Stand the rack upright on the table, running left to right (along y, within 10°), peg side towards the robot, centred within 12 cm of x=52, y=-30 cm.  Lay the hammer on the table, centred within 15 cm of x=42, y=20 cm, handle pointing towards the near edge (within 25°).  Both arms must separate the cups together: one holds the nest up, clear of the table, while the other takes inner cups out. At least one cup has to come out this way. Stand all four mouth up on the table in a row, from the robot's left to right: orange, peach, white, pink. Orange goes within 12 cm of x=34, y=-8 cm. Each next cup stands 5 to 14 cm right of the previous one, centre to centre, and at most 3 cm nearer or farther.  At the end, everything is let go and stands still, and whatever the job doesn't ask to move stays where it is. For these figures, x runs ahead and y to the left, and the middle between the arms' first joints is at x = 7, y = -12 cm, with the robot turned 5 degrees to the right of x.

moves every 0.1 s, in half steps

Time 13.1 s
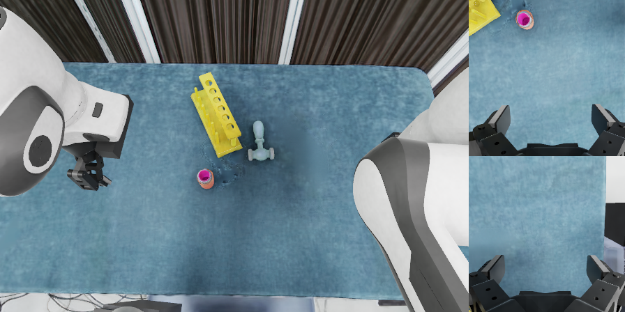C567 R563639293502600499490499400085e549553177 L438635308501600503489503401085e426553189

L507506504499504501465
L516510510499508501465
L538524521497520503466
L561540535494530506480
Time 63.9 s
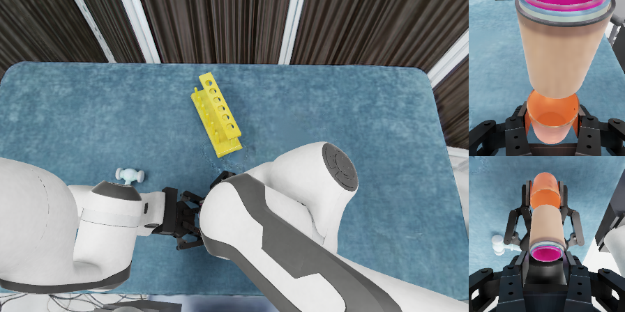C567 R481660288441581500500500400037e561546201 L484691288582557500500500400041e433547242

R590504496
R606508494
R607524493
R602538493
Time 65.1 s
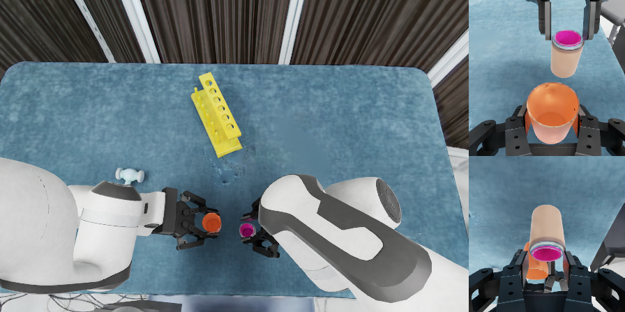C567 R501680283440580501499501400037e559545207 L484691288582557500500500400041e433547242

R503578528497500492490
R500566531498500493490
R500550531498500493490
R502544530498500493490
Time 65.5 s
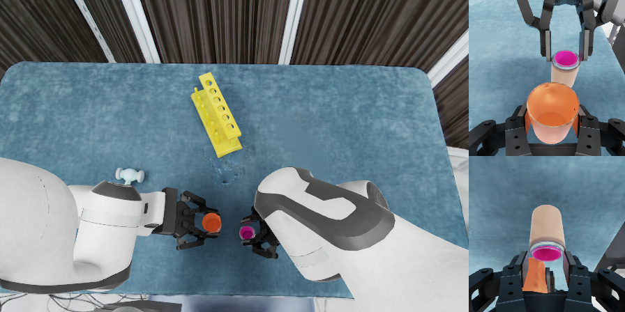C567 R501687283440580500500500400037e554545217 L484691288582557500500500400041e433547242

R503540528500502494490
R502540527500502494490
R503540525501502493490
R505542524500500492490
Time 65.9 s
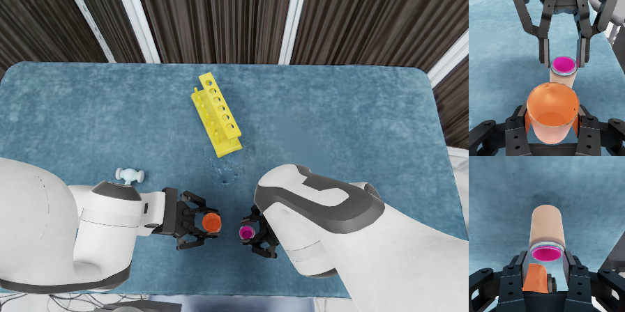C567 R501690284440580501499500400037e551545221 L484691288582557500500500400041e433547242

R503538525500500492490
R502536524498500493490
R503534525500500494490
R503532523
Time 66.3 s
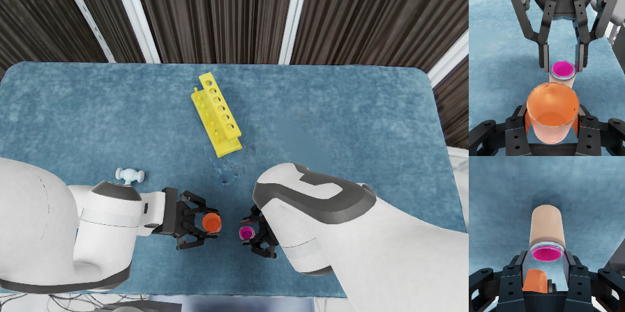C567 R501692284441580501499500400037e550545223 L484691288582557500500500400041e433547242

R503528523
R503524523500502494490
R502522524
R502522524
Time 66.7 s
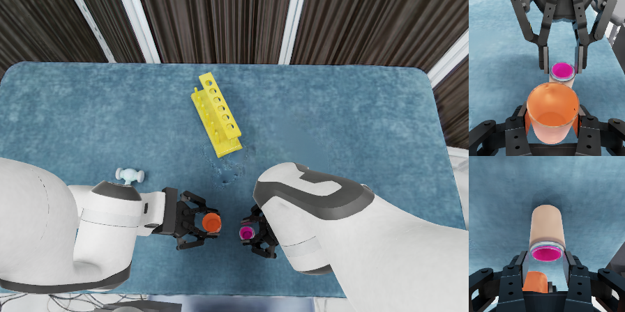C567 R501692284441580501499501400037e549546224 L484691288582557500500500400041e433547242

R503522523500500494490
R503522520498500493490
R503520511497500494490
R503518503
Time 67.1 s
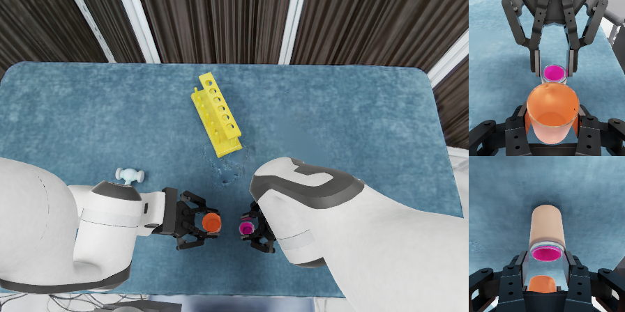C567 R501694287442582501499501400037e547546227 L484691288582557500500500400041e433547242

R503510497
R503502497
R504502493
R504502493
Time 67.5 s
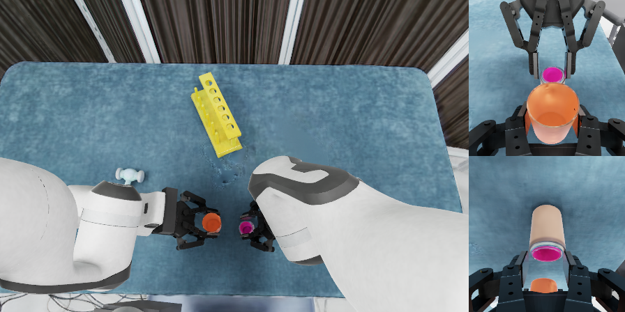C567 R501695288442582501499501400037e546547228 L484691288582557500500500400041e433547242

R504502493499500499515
R504502493499500499515
R504502493499500499515
R503500494500500500509
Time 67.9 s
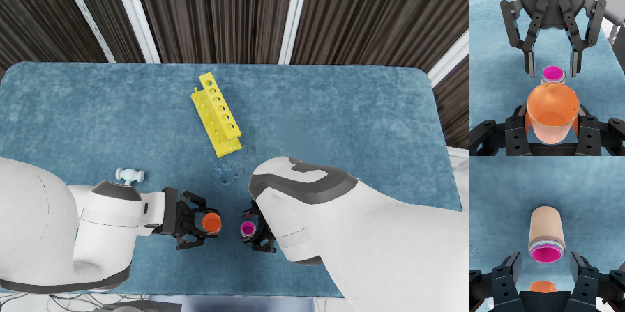C567 R502696287443582501499500400052e546547229 L484691288582557500500500400041e433547242

R501490496
R499480499
R497470506
R496460510
R496456513
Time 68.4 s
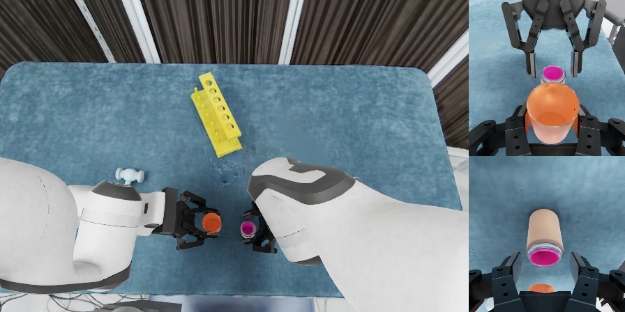C567 R502696287444583500499499400052e546547229 L484691288582557500500500400041e433547242

R493452516
R495456514
R494462511
R497468509
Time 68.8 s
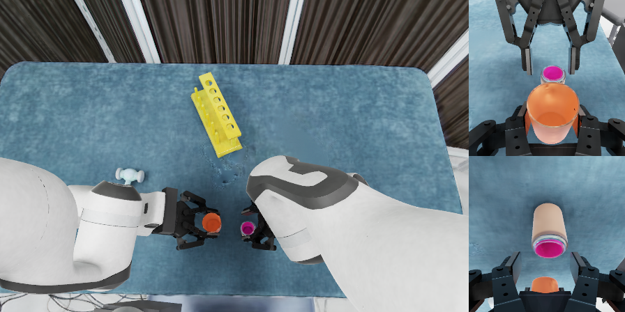C567 R501694288444583500499500400052e547546228 L484691288582557500500500400041e433547242

R497470506
R499472504
R499472504
R499472504
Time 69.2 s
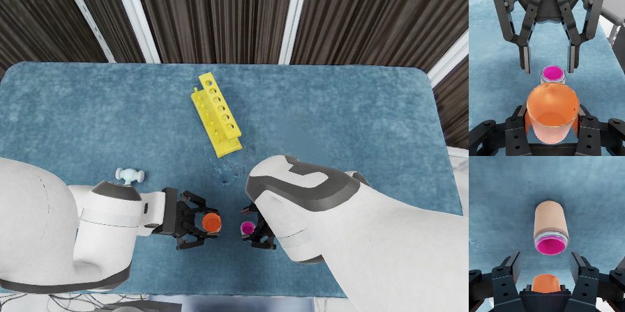C567 R501692289444583500499500400052e548546226 L484691288582557500500500400041e433547242

R499478501
R503486497
R506496491
R507504490
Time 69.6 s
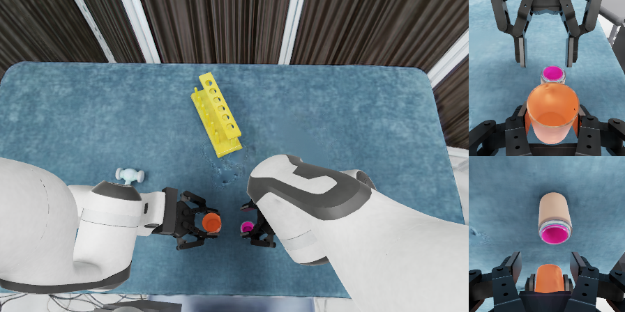C567 R501689289443582502499501400052e550545223 L484691288582557500500500400041e433547242

R504506493
R500506497
R497504500
R497502503
R497502503
R497502503
R497502503
R497502503
R497502503
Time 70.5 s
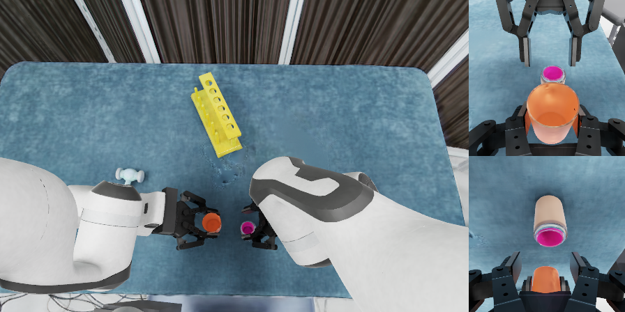C567 R501690289442582501499500400052e550545223 L484691288582557500500500400041e433547242

R499502504
R499502504
R499502504
R499502504
R497502503
R499504501
R499504501
R500504500
R500504500
R501504501499500499460
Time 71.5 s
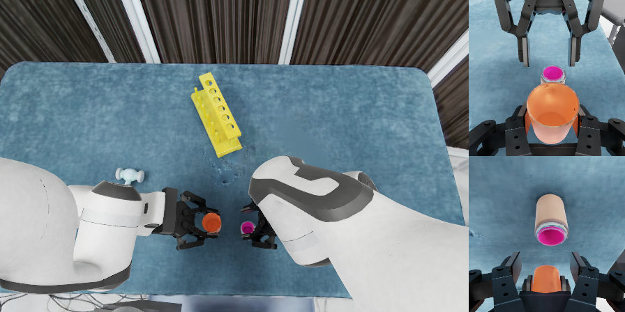C567 R501690289442582501499501400050e550545223 L484691288582557500500500400041e433547242

R501504501499500499460
R501504501499500499460
R500504500499500499467
R500502500500500500483
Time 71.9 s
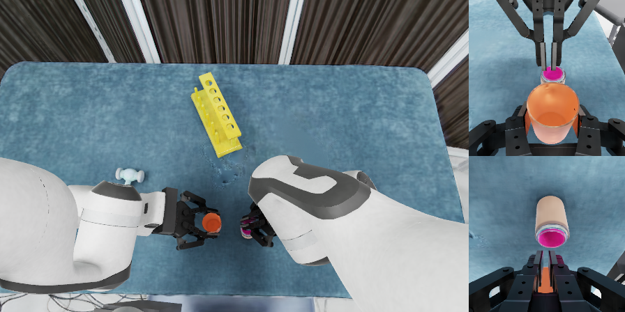C567 R501690289443582501499500400005e550546224 L484691288582557500500500400041e433547242

R500500500500500500492
R501502499
R503506497
R506510494
R507516493
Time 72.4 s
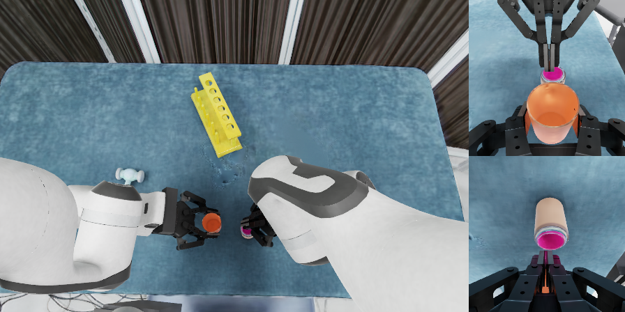C567 R502691289443582500500500400001e549546225 L484691288582557500500500400041e433547242

R506514494
R506514494
R504512496
R501508499
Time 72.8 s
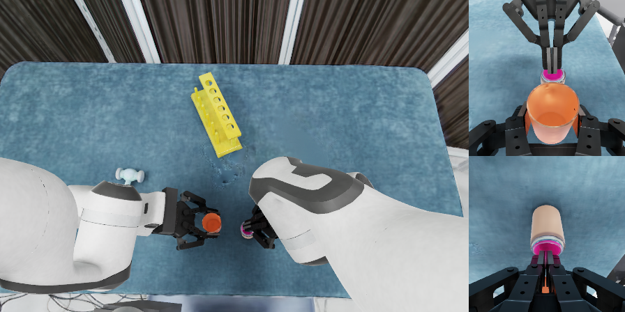C567 R503693287444583499501499400001e548546226 L484691288582557500500500400041e433547242

R500504500
hold
R499498501501504504499
R497498503501504504499
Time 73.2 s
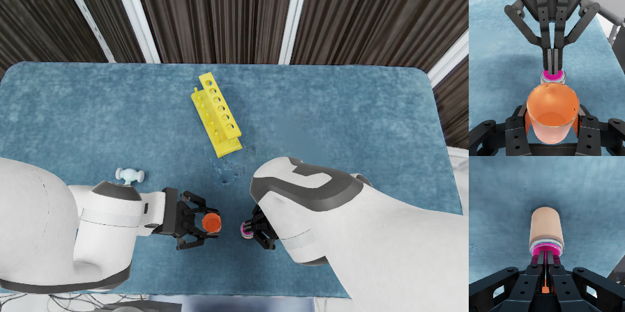C567 R503694287444583499500500400001e548546227 L484691288582557500500500400041e433547242

hold
hold
hold
hold
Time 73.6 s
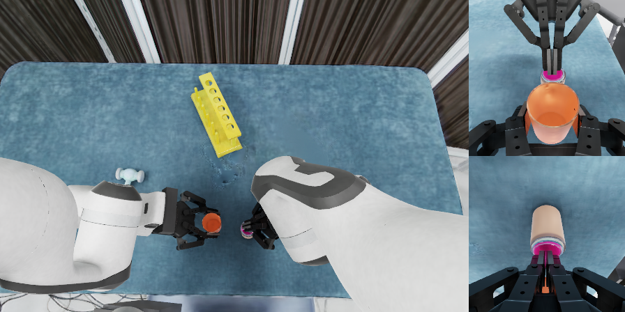C567 R503694288443582500499500400001e548546227 L484691288582557500500500400041e433547242

hold
hold
hold
R500500497500500500514
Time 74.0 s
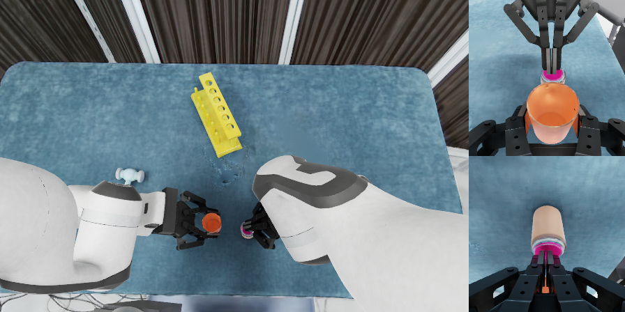C567 R503694288442582501499500400002e548546227 L484691288582557500500500400041e433547242

R500500497500500500514
R500500497500500500513
hold
R499498496
R500498494
R500496494
R500494494
R501492493
R501490490
R503488489
R503484489
R503474489
R503464486
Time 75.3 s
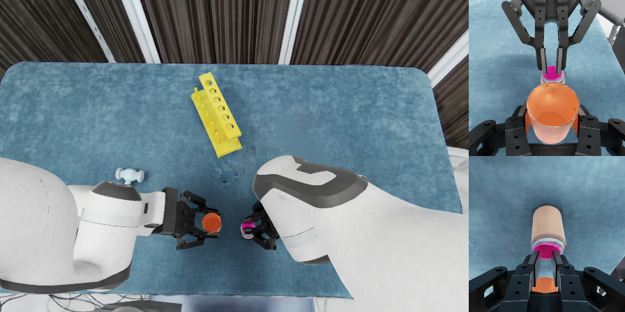C567 R503694288442582501499500400015e548546226 L484691288582557500500500400041e433547242

R503438486
R503414486
R504402487
R505400486
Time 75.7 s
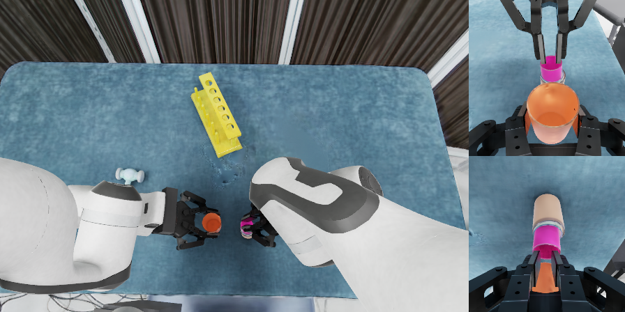C567 R502686288443582499500499400015e553545219 L484691288582557500500500400041e433547242

R511418483
R512438481
R514462480
R512478481
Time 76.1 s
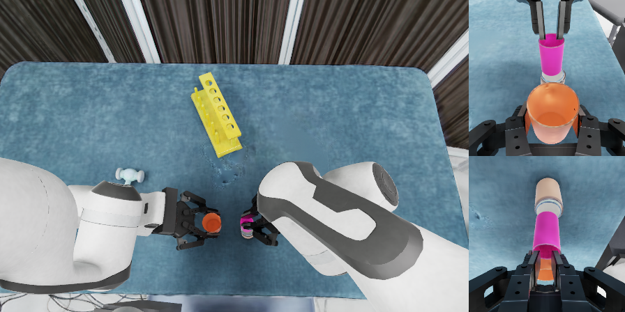C567 R502678288441581501499500400015e558545210 L484691288582557500500500400041e433547242

R511488483
R511490486
R510490487
R508488489
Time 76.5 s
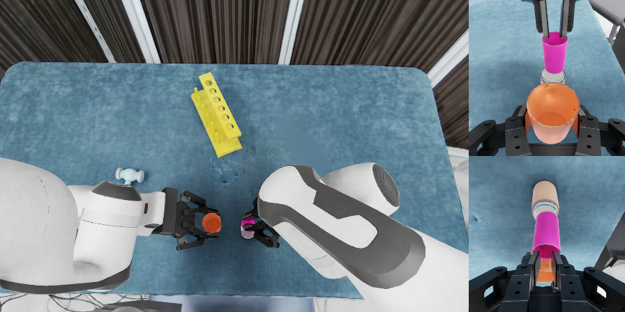C567 R503678287442582500499499400015e559545208 L484691288582557500500500400041e433547242

R506486491
R503488494
R500494497
hold
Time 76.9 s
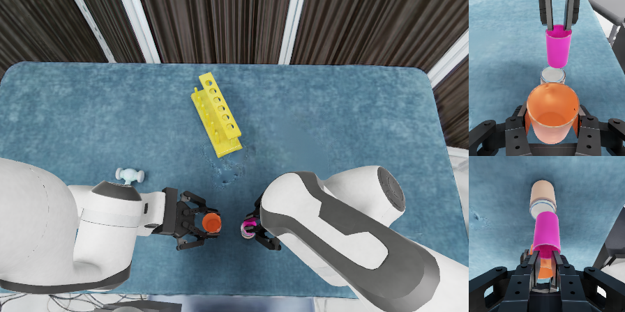C567 R503676286442582501499501400015e560545204 L484691288582557500500500400041e433547242

hold
R500506503
R499504504
R499504504
R499504504
R499504504
R499504504
R499504504
R499504504
R499504504
R499504504
R499504504
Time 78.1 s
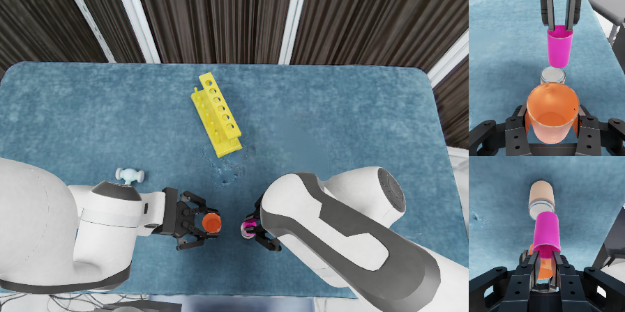C567 R503676286442582501499500400015e560545204 L484691288582557500500500400041e433547242

R499502504
R499500504
hold
hold
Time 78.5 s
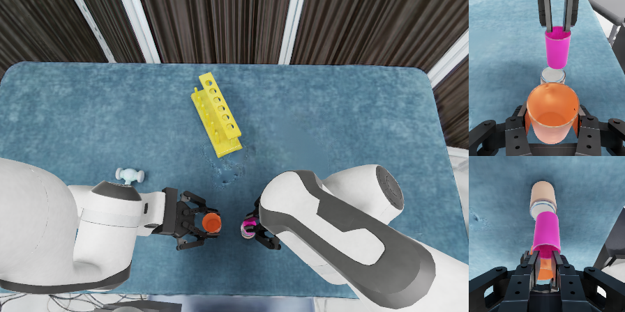C567 R503677286443582501499500400015e560545205 L484691288582557500500500400041e433547242

hold
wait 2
R513500498 L500512500
R523500500 L500524500
R552502501 L500544500
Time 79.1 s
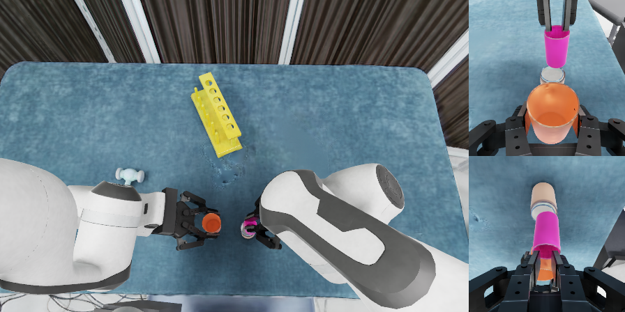C567 R504677286443582500500500400015e560545205 L483691288582558500500500400041e433547243

R579502502 L500562500
R578502500 L503566503
R585500496 L504564507
R586500492 L506558514
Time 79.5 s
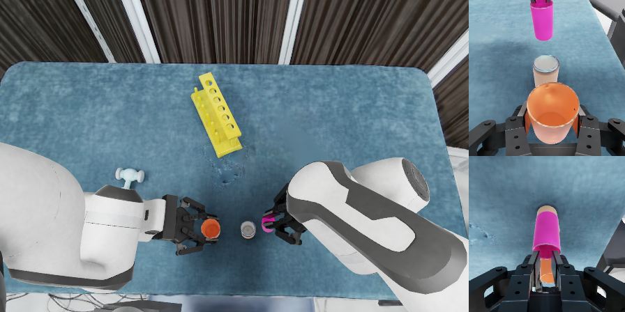C567 R516678288444583499499498400015e561545205 L483697286582558499499500400041e433548249

R593500490 L509552520
R572498489 L507542521
R572496489504500504500 L509538520
R575496489506498503500 L507534518
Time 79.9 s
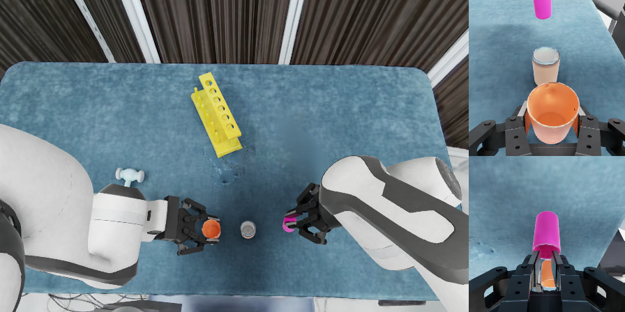C567 R528679288444583499498498400015e561546204 L483700286582558498499499400041e434550254

R585494490506498503500 L507534518
R566492495507500504500 L506532517
R562508499506500506500e494498509 L506532517
R558524501504498504500e495496537 L506532517
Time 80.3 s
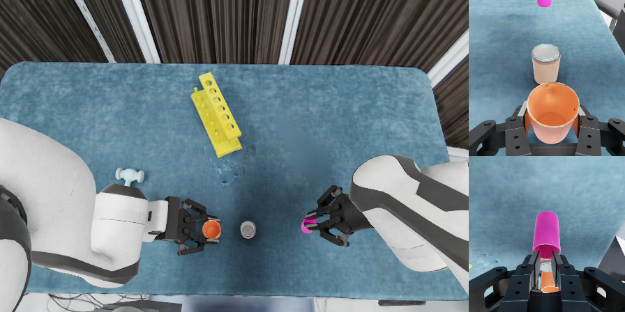C567 R539680288444583500498499400015e562546204 L483701286582558498499499400041e434551256

R551532499 L506530517
R535548501 L507530518
R520554503 L507528518
R509554506 L506528517
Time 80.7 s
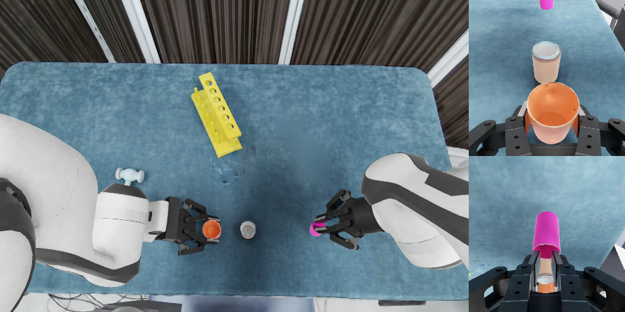C567 R545685286443582499499499400015e561545211 L483702286582558498498499400041e434552258

R503544508 L507526515
R500538511 L507524515
R497532511 L507524515
R496528513507502501500 L507524515
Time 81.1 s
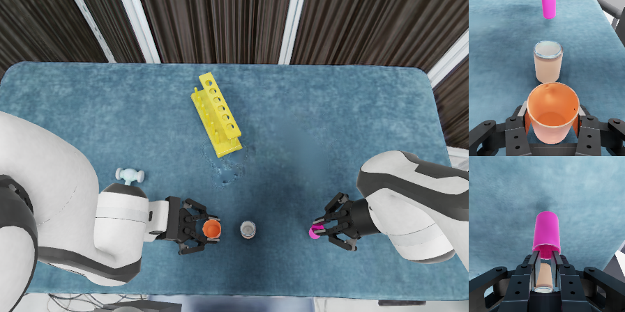C567 R545690286443582498500497400015e560545219 L483703287582558500499500400041e434552259

R497520511507502501500 L506522511
R497520511506502500500 L506520506
R499520513506502500500 L503514500
R499518513506502500500 L503508497
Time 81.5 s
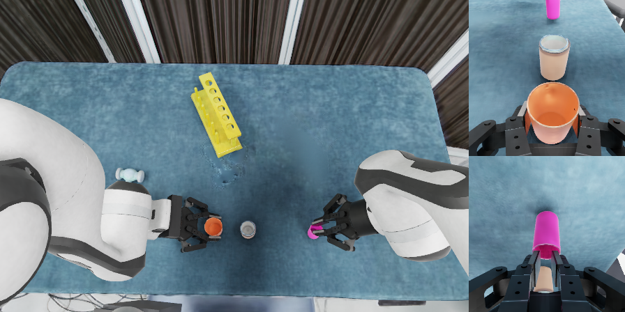C567 R545693286442582498500498400015e560546223 L484705289582557500500500400041e434554263

R499518510506502500500
R499518510506502500500
R499516510507504498500
R499514510507502498500
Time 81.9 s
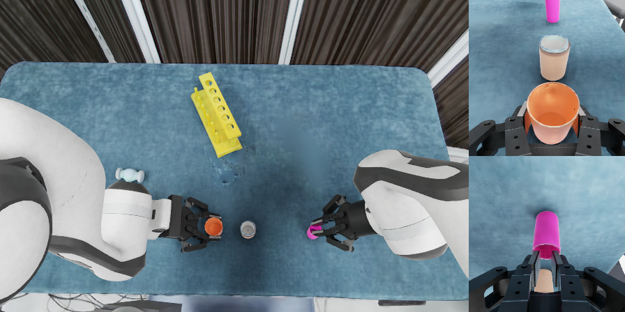C567 R545695286442582498500498400015e559546225 L484705289582557500500500400041e434555263

R499510510504502499500
R499506510
R499506510506502500500
R499504510506502500500
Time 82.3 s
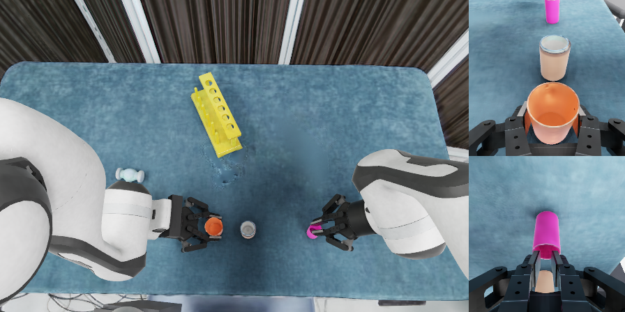C567 R545695287442582499500499400015e559546226 L484705289582557500500500400041e434555263

R499504507
R500504503
R501504501
R501504499
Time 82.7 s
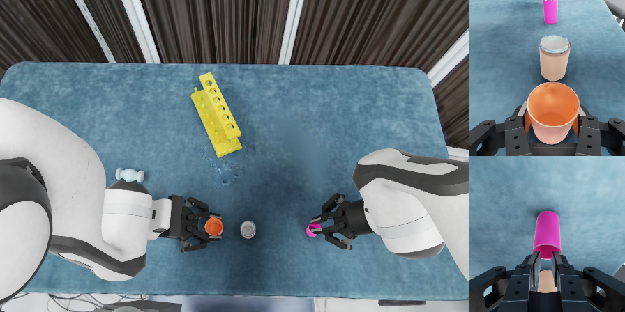C567 R545695288442582501499500400015e559546227 L484705289582557500500500400041e434555263

R501504499
R501504499
R501504499499500499492 L499500496500502500525
R501504499499500499492 L499500496500502500525
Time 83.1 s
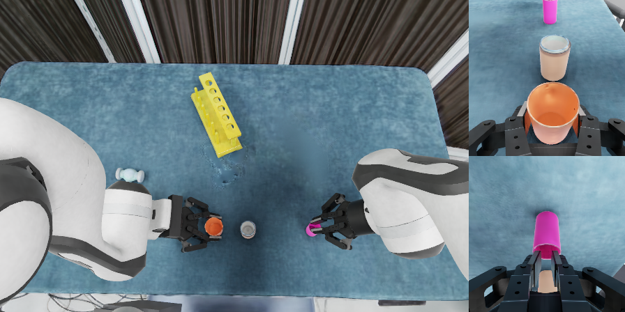C567 R545695288442582501499500400011e559546227 L484706289582557500500500400043e434555263

R501502499499500499493 L497500497500502500525
L497498497500500500520
R496494501 L499496499501500499508
R497492503 L499494501
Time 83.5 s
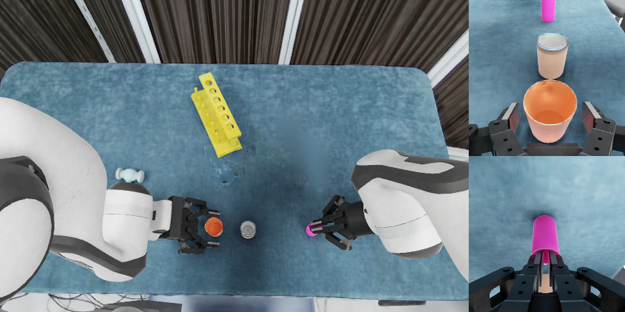C567 R545696287443582500499500400007e559546228 L484706288582558499500499400066e434555264

R496492501 L499494501
R496494501 L499494501
R496494501 L499494501
R497494500 L499494501
R496494499 L499494501
R496494499 L499494501
R496494499 L500494500
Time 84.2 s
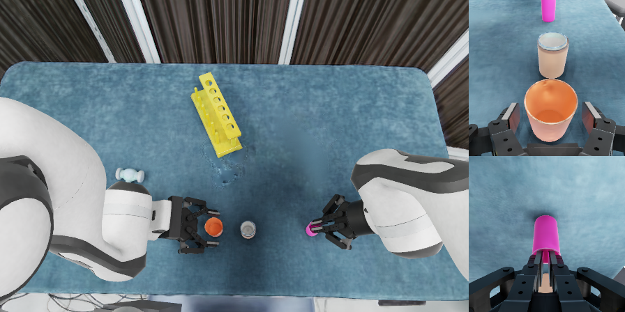C567 R545696288443582500499500400007e559546228 L483706288582558500500500400066e434555264

R496494499 L501494501
R497494500 L503494500
R497494500 L503494500
R499494501 L501494499
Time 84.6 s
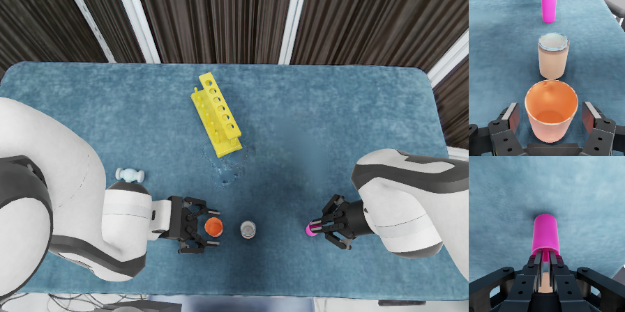C567 R545696288443582500500500400007e559546228 L483706288582557500500500400066e434555264

R500496500 L500494500
L500496500
L499496499
hold
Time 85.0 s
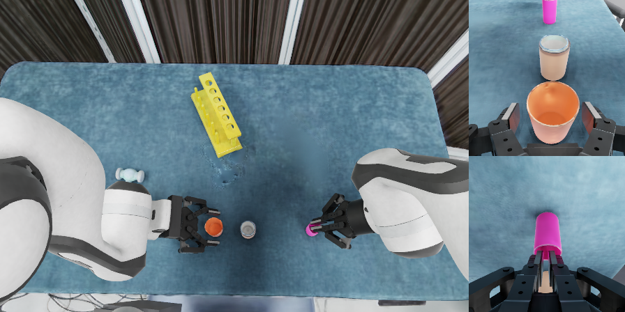C567 R545695288443582501499500400007e559546227 L484706289582557500500500400066e434555263

R501500496
R501500496 L499500496
R501500496
R501500496
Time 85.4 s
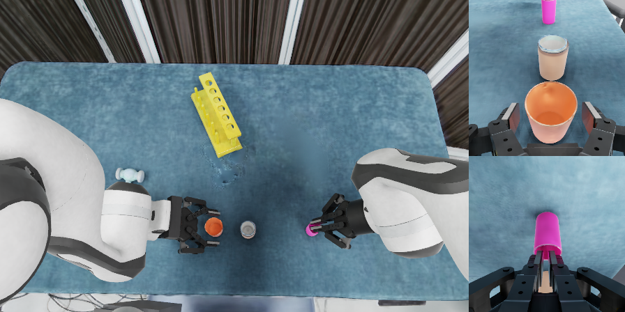C567 R545695288443582501499500400007e559546227 L483705288582557500500500400066e434554263

R501500496
R501500496
R501500496
hold
